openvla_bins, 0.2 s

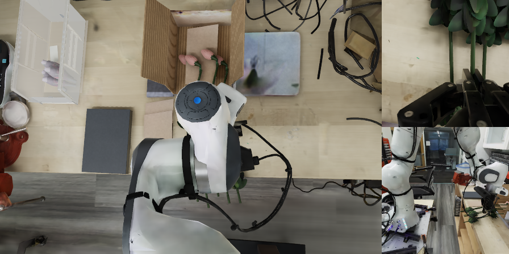R 67 35 811, 17 22 96, -98 17 13, 7. Camera 865, -15 -12 -98

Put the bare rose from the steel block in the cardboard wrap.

128 128 128 128 128 128 19
